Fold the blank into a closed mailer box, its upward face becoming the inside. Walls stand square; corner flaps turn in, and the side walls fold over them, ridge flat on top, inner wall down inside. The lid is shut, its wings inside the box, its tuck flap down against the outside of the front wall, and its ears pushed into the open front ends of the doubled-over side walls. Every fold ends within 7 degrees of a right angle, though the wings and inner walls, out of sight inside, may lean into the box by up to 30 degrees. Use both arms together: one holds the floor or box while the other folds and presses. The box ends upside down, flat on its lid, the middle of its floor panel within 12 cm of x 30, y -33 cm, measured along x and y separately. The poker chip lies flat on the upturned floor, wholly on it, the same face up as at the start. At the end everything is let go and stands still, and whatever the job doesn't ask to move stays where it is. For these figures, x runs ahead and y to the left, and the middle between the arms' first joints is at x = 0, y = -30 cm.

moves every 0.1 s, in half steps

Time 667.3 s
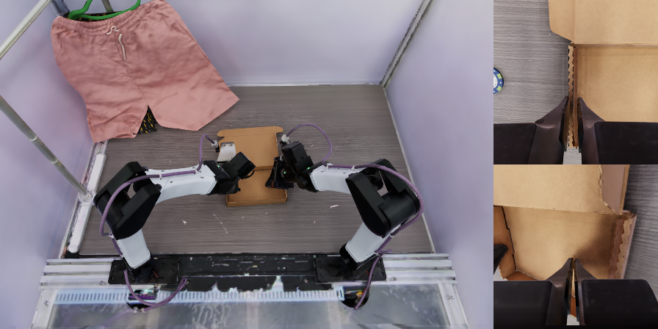C561 R520734368453576545587549509000 L487729364493582557600503507010

R521536482489502488500
R520536480489502488500 L502494500500500500510
R520536480489502488500 L500486500500500498510
R520536480489502488500 L498466500498500490508
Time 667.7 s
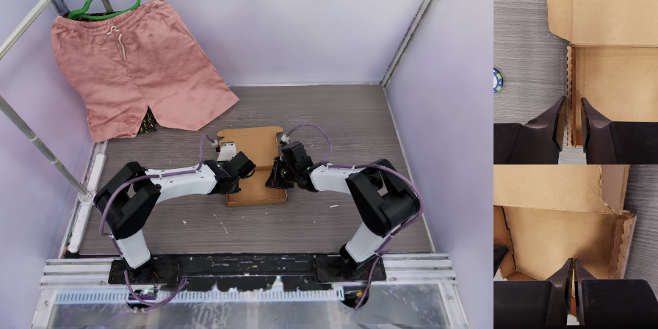C561 R520734368453576545587549509000 L487728364494582557600503507019

R521536482489502488500 L492448500498500482500
R520536480489502488500 L485440505499502472500
R520536480489502488500 L480434514499502464500
R520536480489502488500 L458458535496504458500
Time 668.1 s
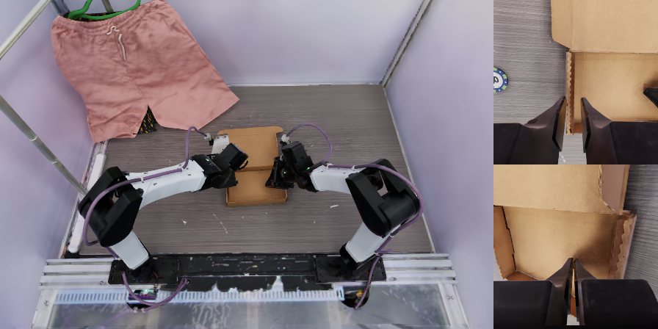C561 R520734368453576545587549509000 L486719367503582558599489509020

R520536480489502488500 L442490546493508454500
R513524485489502488500 L433514564491514443500
R508512490489500488500 L440516579492520428500
R505496495489500488500 L468512584498526419500
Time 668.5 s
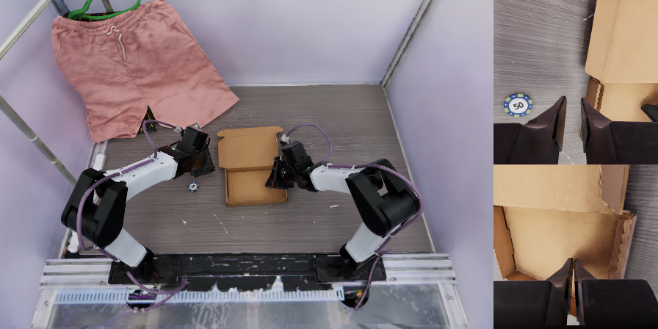C561 R520734368453577544587548509000 L471721379521582553592465518020

R504480499491500487500 L493514581502530416500
R506472497497502484500 L520530551501536424500
R502464498505502483500 L536532528501536433500
R499456494521504473500 L539518513508534446500
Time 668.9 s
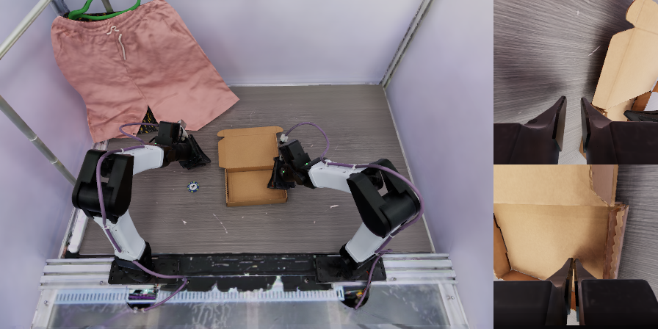C561 R522734366461582541591541506000 L468729388548574547577439517020

R499448494532504465500 L536506507512528455500
R498454500549502460500 L529492500512522467500
R503466506557500456500 L516486497512516477500
R512482508559500456500 L509486494509512484500
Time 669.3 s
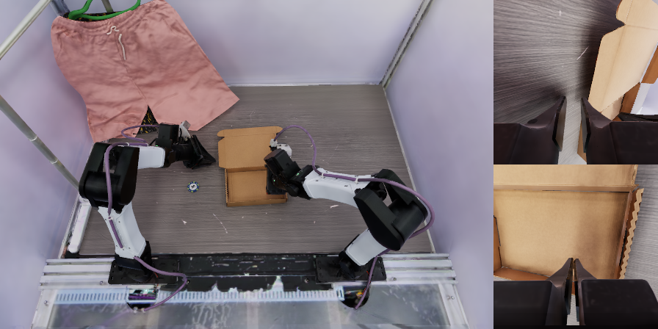C561 R521730362474580555597521515000 L472730390561566544570429511020

R516490509557500458500 L504488491508510488500
R512482520549502470500 L502494489504508491500
R505472527543502479500 L500496490505506493500
R500468531533504490500 L500498490503506493500
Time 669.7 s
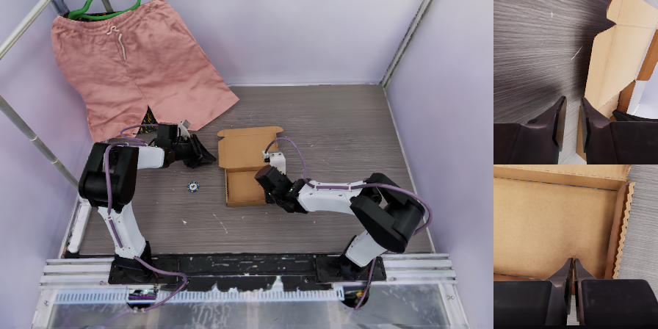C561 R523731361486572568598501519000 L473729390563563545567427508020

R499474525524504495500 L500500490503504495500
R497478517516502499500 L501498494
R496482513512502500500
R494484511511500502500
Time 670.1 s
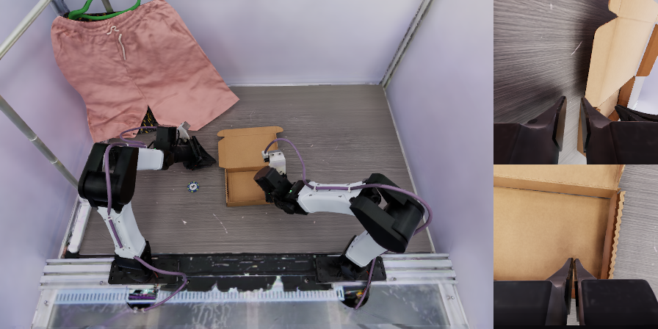C561 R524730363488569571598498518000 L473729388565562544566425507020

R492484510511500502500 L500496502
R492486510509500502500
R493488505506500501500
R497490505
